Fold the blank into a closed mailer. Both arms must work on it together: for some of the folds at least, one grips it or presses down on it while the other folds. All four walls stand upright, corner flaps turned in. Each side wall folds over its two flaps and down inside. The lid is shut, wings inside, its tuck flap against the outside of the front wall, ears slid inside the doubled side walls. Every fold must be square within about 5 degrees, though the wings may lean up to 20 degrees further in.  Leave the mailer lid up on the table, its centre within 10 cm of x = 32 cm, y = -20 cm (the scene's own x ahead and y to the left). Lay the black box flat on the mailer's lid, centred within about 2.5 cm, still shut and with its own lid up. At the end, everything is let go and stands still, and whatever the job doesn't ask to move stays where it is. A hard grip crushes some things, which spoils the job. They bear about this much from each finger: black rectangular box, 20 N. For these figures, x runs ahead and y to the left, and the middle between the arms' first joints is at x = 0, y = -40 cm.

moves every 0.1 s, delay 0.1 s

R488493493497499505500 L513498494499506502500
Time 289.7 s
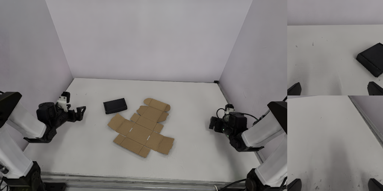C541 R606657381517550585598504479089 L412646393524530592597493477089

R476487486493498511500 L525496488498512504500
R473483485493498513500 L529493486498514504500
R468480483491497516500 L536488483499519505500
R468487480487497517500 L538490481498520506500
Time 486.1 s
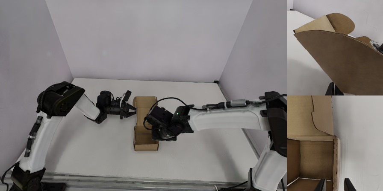C541 R519647350482588543598518502024 L496650389599512503507461408000

R485498492486495527476
R483495493487494529489
R482492493487494529500
R480493493488492530500
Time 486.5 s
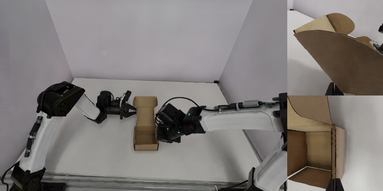C541 R519648347462587531592539501000 L496650389599512503507461408000

R477493493488490530500
R477494492489489530500
R476493492490488531500
R476490492491488530500
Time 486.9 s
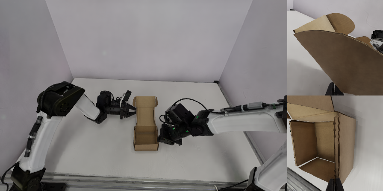C541 R517651344442580517581559500000 L496650389599512503507461408000

R477487493492488530500
R479487495494490525500
R481489495494490525500
R482493495493490524500
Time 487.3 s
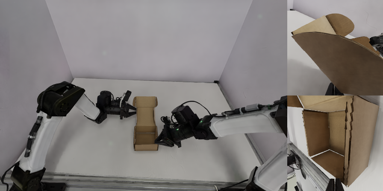C541 R514648342425566508566575500000 L496650389599512503507461408000

R485497495493490521500
R488496497495492516500
R490492499498494512500
R492492500499496509500
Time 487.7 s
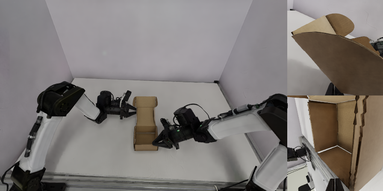C541 R511649341417555500555583499000 L496650389599512503507461408000

R495496501499497506500
R497499501499497504500
R498500501499497504500
R498501501499498503500
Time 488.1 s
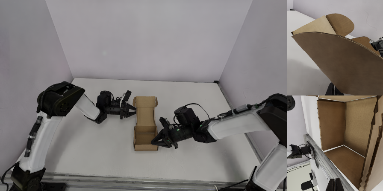C541 R510648341415552499552585500000 L496650389599512503507461408000

hold
hold
hold
hold
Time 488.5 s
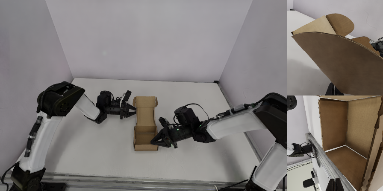C541 R510647341414550497550586500000 L496650389599512503507461408000

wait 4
R501504501
R501507501
R501508501
R501509501
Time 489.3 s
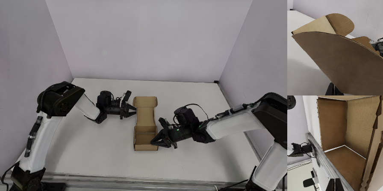C541 R510649341414551497551586499000 L496650389599512503507461408000

R501507501
R500506502
R500503502
R500501502
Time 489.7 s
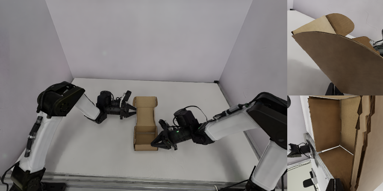C541 R510651341414551497551586499000 L496650389599512503507461408000

hold
hold
hold
R501503500
